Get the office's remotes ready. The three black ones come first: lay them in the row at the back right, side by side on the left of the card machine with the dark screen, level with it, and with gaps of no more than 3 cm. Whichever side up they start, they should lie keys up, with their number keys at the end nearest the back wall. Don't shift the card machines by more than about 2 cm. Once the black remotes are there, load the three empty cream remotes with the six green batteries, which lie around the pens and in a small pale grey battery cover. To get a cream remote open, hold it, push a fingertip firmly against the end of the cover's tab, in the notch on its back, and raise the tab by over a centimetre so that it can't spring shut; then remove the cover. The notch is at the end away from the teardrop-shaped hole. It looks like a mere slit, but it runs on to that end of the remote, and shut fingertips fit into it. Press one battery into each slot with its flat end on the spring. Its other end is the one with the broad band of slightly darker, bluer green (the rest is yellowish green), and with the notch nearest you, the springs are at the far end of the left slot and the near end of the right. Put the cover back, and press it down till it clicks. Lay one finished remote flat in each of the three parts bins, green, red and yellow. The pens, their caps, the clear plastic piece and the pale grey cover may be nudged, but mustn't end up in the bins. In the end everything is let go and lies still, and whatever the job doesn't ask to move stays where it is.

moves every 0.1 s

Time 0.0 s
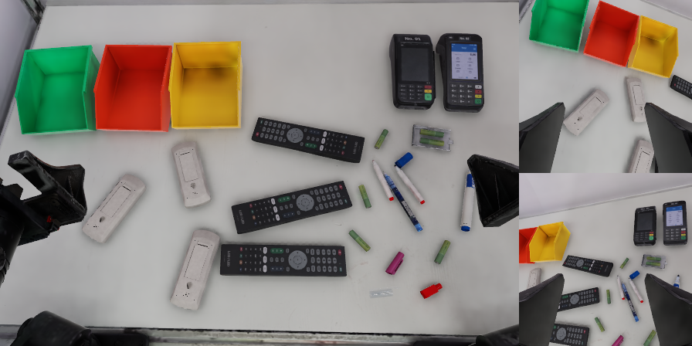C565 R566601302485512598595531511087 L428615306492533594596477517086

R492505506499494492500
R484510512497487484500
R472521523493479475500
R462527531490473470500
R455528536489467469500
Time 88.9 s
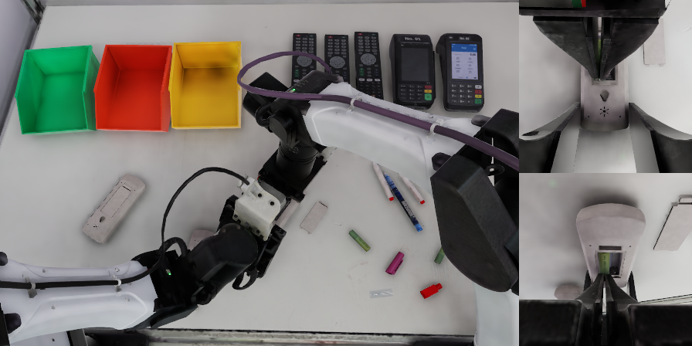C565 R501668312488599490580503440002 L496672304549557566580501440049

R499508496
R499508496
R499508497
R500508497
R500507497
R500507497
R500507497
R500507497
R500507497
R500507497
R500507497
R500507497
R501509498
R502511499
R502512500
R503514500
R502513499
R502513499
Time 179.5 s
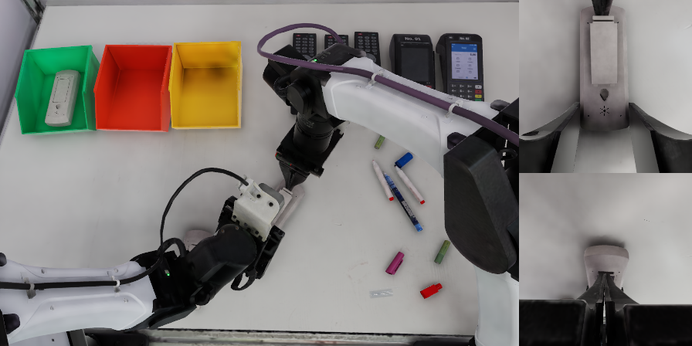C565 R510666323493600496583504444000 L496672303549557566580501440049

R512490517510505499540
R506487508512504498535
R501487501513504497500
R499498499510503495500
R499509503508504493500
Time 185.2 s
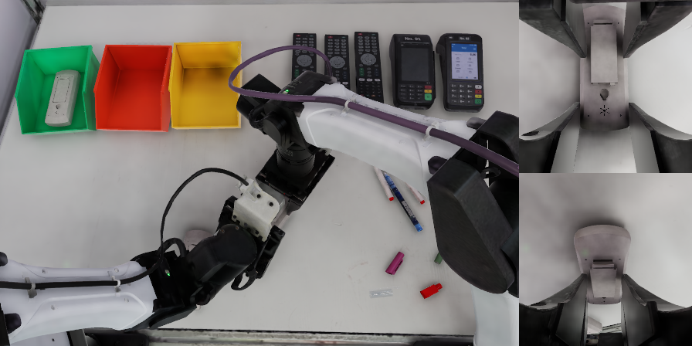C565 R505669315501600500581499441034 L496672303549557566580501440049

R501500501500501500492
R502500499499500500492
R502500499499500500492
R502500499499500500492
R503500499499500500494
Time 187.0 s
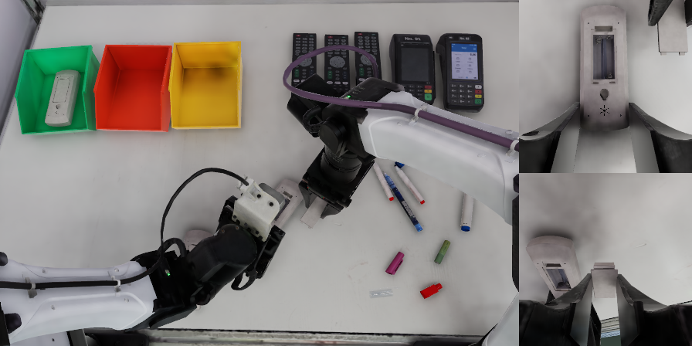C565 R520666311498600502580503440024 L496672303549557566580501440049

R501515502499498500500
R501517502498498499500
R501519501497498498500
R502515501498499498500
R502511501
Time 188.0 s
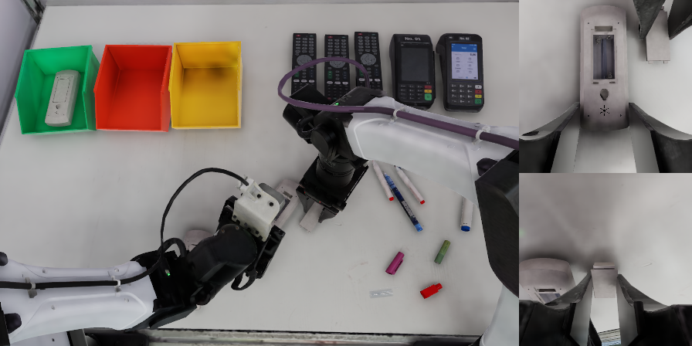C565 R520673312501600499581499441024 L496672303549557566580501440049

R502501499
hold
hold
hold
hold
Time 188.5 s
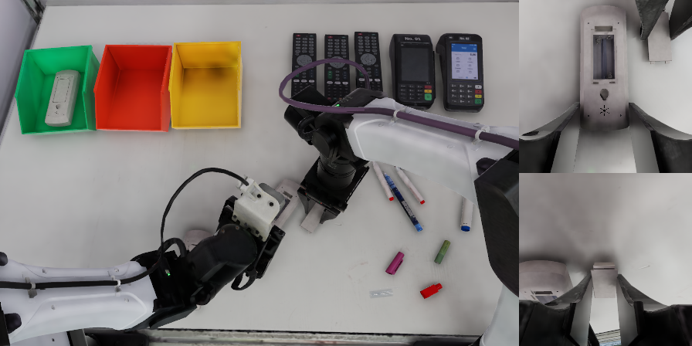C565 R521674312501600499581499442024 L496672303549557566580501440049

hold
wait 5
R500499500499500500514
R500498500499500500512
R500498500500500500509
R499499501
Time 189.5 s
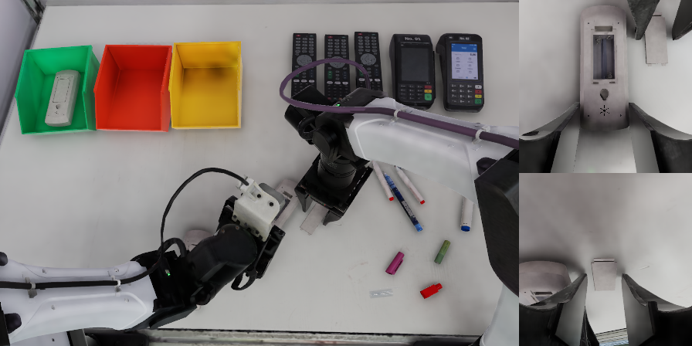C565 R521674312501600499581499442036 L496672303549557566580501440049

R499499502
R499499502
R499484501502500502500
R500470500504499505500
R499461503508498506500
R499455507511498508500
R518464498512497505500
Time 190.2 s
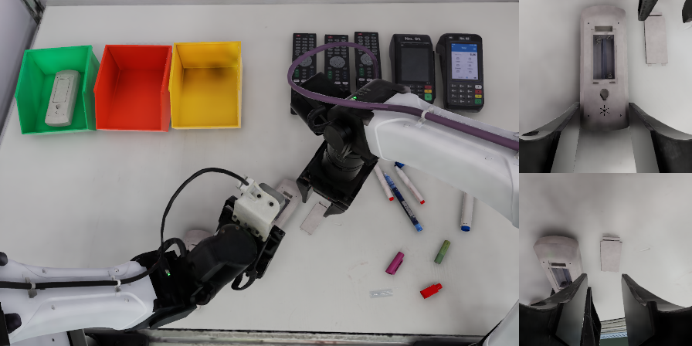C565 R520664313494600508582509443036 L496672303549557566580501440049

R538477488511498501500
R559490475510498498494
R569495472511498496494
R569498474512496495492
R568500476512494495500
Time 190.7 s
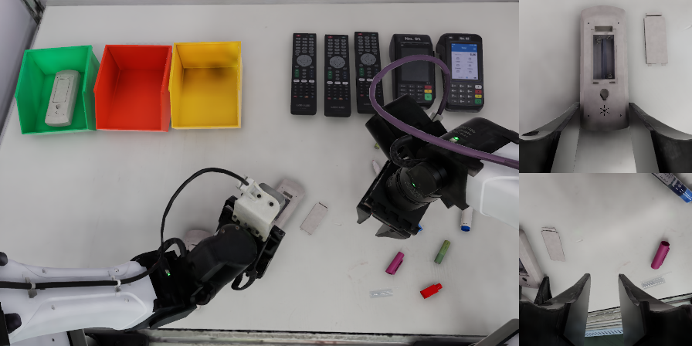C565 R543658301495598518582514444028 L496672303549557566580501440049

R566501478513494495494
R566502479513495495500
R561507484510499495500
R556511488507503494500
R536521491497501494500
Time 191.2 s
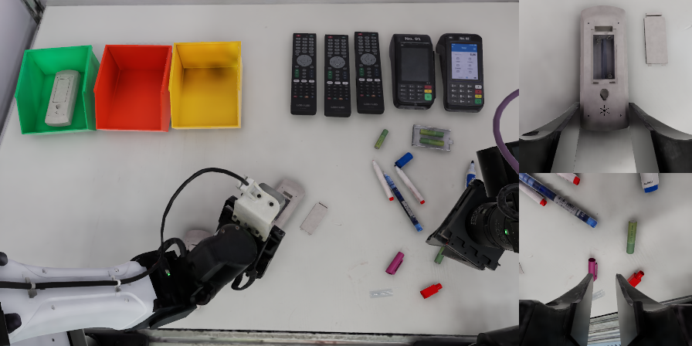C565 R567659293500595532579520442024 L496672303549557566580501440049

R518527492489498494500
R504525497488495496500
R500523499489496497500
R500516501493497497500
R499511503497498498500
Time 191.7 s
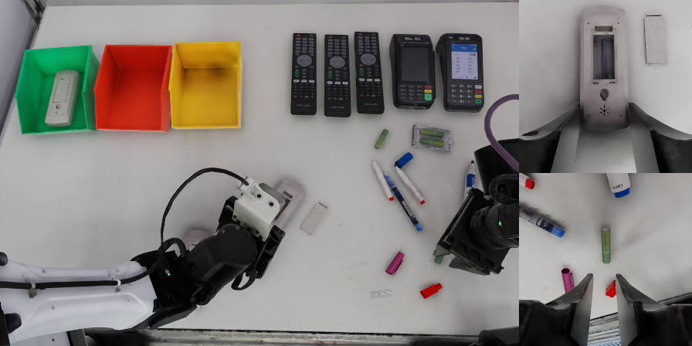C565 R570666290503598518581509442024 L496672303549557566580501440049

R499508503
R499506503
R499505502
R499505502
R499505501
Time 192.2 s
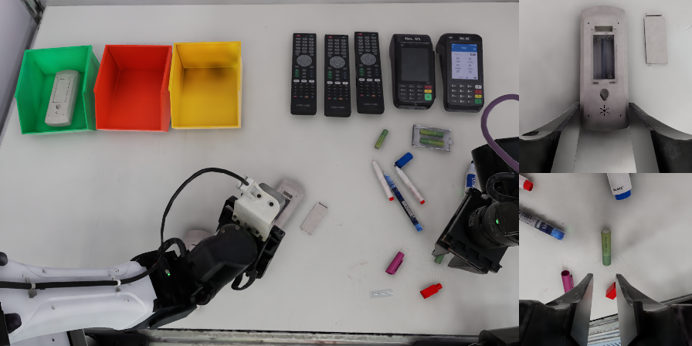C565 R570667291503598518581508442024 L496672303549557566580501440049

R500505501
R500504501
R501504500
R501502500
hold
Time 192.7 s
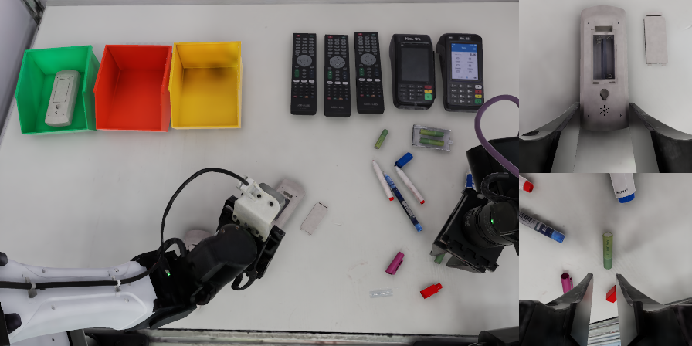C565 R570668291504598517582507443024 L496672303549557566580501440049

hold
hold
hold
R501506501498499500500
R501512503496499499500
R501516502494499498494
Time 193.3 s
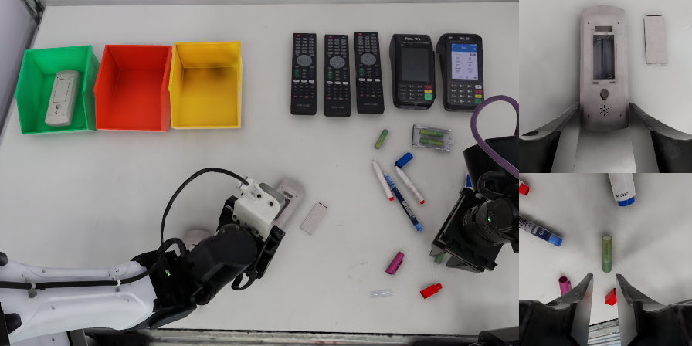C565 R570670291504599514582505443023 L496672303549557566580501440049

R502516502493499498494
R502511501495499499495
R501508501496499499500
R501504502
R501501502
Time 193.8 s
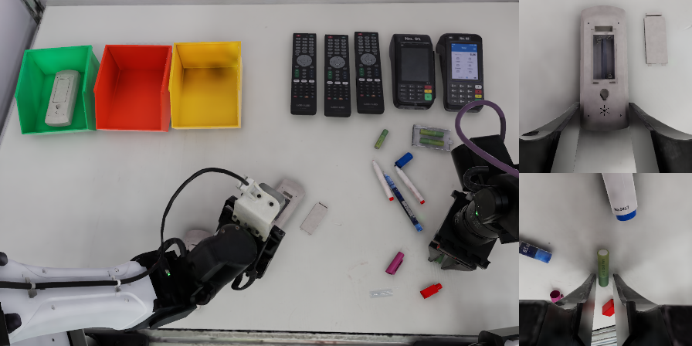C565 R570674291506600507583499444018 L496672303549557566580501440049

R501499502
R501499502
R501499502
R501499502
R500499502
R500499502
R500499502
R500499502
R500499502
R500499502
R500499502
R500499502501500500494
R500499502501500500494
R500499501501500500491
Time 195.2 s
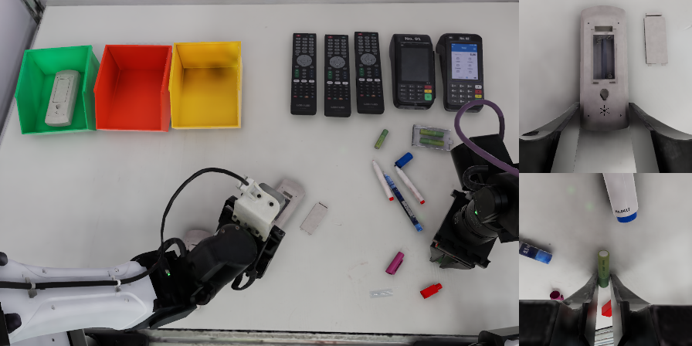C565 R570674291506600507583499445011 L496672303549557566580501440049

R500499501501500501493
R499499501501501501494
R499499501501500501494
R499499501501500501495
R499499501501500501495
R499485499506500502504
R499471497512500504500
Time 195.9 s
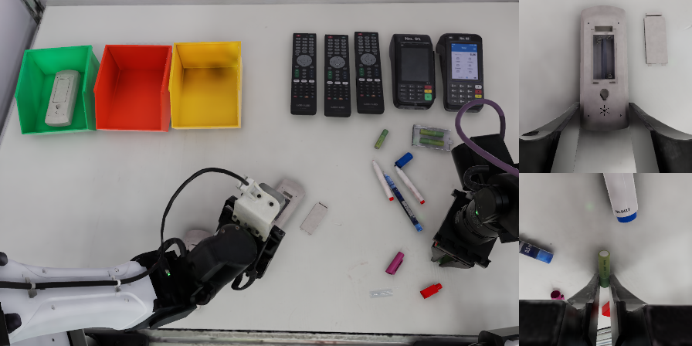C565 R570673292506599510583501445009 L496672303549557566580501440049

R498465497515503505500
R498467493513507506500
R482475493505506508500
R466478497499505511500
R445482503491502512500
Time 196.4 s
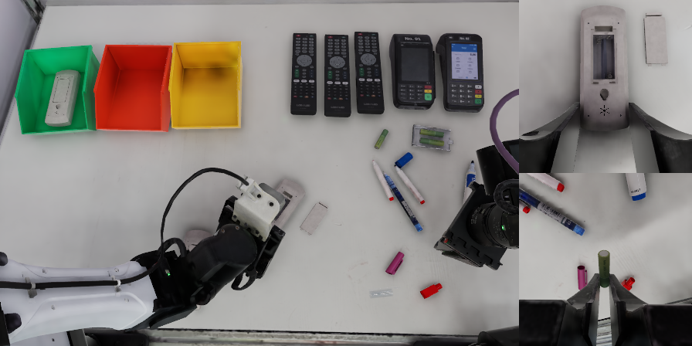C565 R566660294500596529581517444009 L496672303549557566580501440049

R431485508485500512500
R426492508479501511500
R426495507475502510500
R428494506476504510500
R427489507477504510500
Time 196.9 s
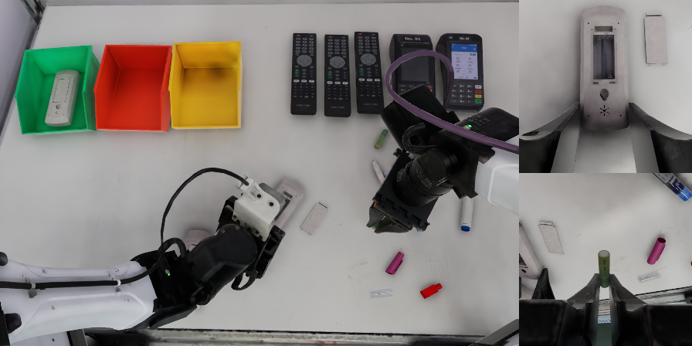C565 R539657303487599509582515445009 L496672303549557566580501440049

R427492508478504509500
R428495509479504507500
R432502505481503504500
R436508500484502501500
R448512492487502499500
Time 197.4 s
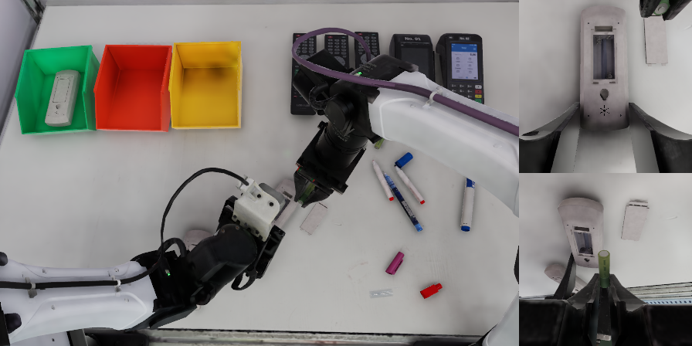C565 R513657312479598495581515443009 L496672303549557566580501440049

R458512487489502497500
R472510486490502497500
R479507489492503497500
R485506490493502497500
R489505489493502497500
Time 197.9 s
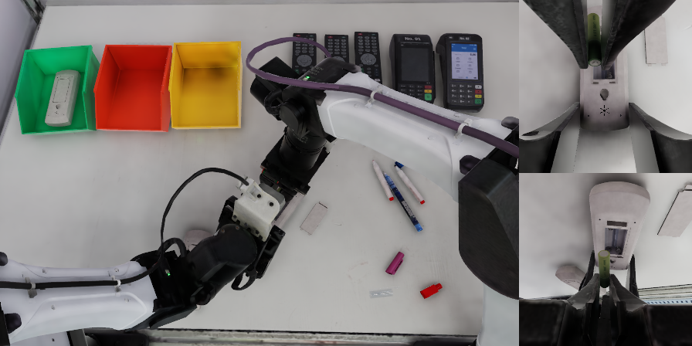C565 R500661312480598490582511443009 L496672303549557566580501440049

R493504488493501497500
R497503488494501497500
R499502488494502498500
R500502489494502498500
R500502488494501498500
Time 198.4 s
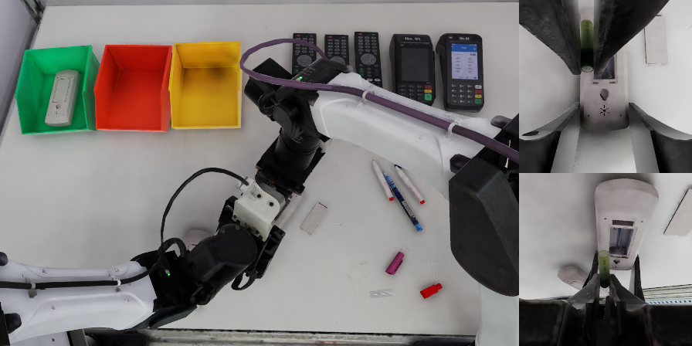C565 R499662312481598489581510443009 L496672303549557566580501440049

R500502488494501498500
R500502489495501498500
R499501492496501499500
R500500496
hold
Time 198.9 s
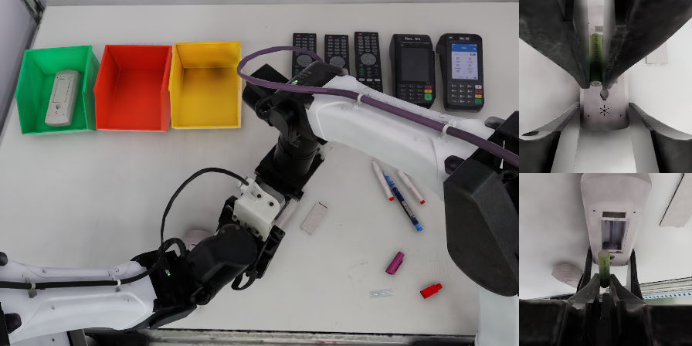C565 R499662309482597485581506442009 L496672303549557566580501440049

hold
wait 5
R500507502500500498500
R501514502500501496500
R501519502499501495500
R502521501499501495500
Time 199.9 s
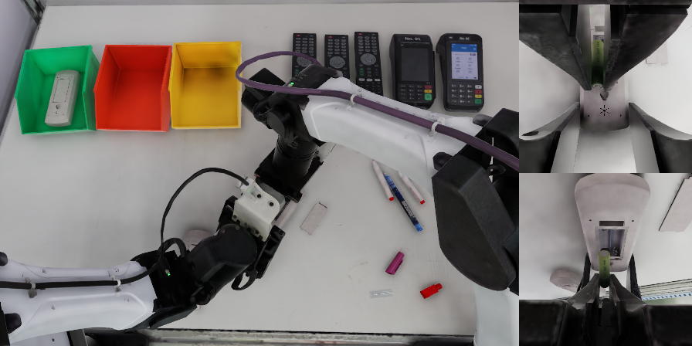C565 R499665309484597482581502441009 L496672303549557566580501440049

R501517501500501495500
R500513502501500496500
R500508502502500498500
R499505502
R500503504503499499500
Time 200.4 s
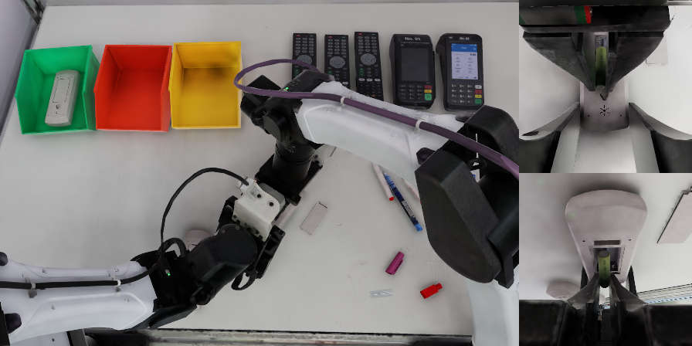C565 R499669309486597480580499440009 L496672303549557566580501440049

R501503505503499499500
R502503506503499499500
R503503507503499500500
R504503509503499500500
R504503509503499500500
R504503508
R504503508
R504503507
R503503507503499500500
R503503506
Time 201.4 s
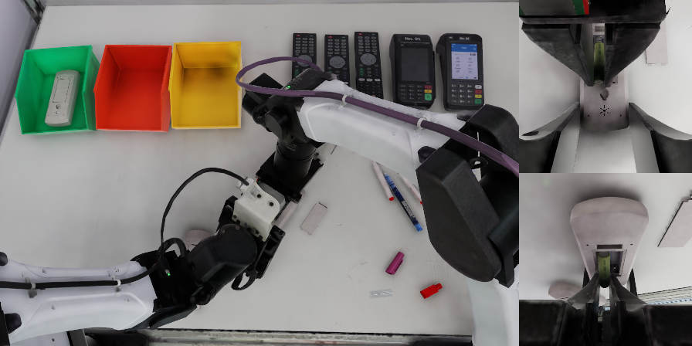C565 R500669310486597482580500440009 L496672303549557566580501440049

R502503504
R502502501
R501502499
R501501499
R501501498
R501501498
R501501498
R501501498
R501501498
R501501498
R501501498
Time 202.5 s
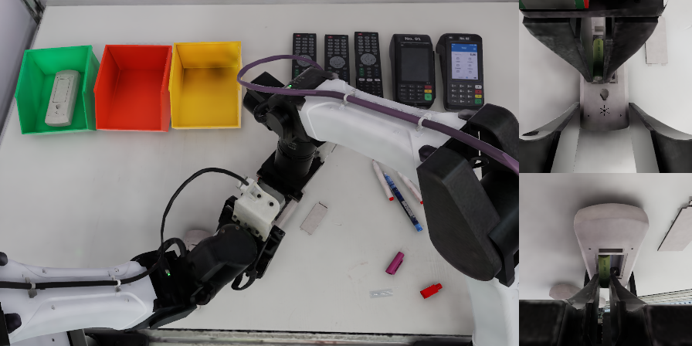C565 R500669311486598483580501441009 L496672303549557566580501440049

R501501499
hold
hold
hold
R500500500500500499518
R500500500500500499518
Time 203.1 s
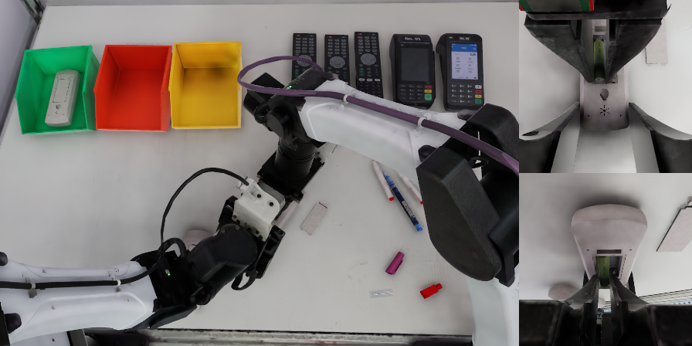C565 R501669310487597482581499441018 L496672303549557566580501440049

R500500500500500500515
R496500504
R495500504
R495500504
R496500504
R496490504503500503500
R496480504504500504500
R497479504505501504500
R499478504505502503500
R495478500506501502493
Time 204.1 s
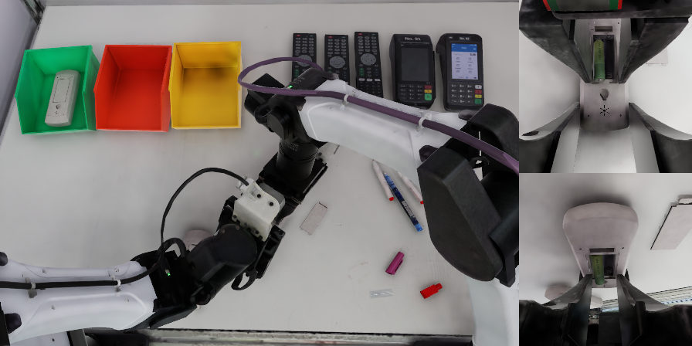C565 R501669311487598483580500441026 L496672303549557566580501440049

R491478494506500500493
R491482487504499498494
R490486483503498498500
R493489485502499499490
R498493489501500499490
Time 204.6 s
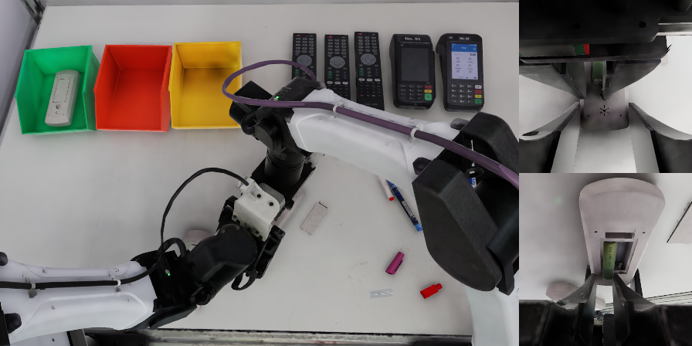C565 R497669308489598486582501443013 L496672303549557566580501440049

R503495491500501498490
R504496493
R504496493
R503496495
R503496495
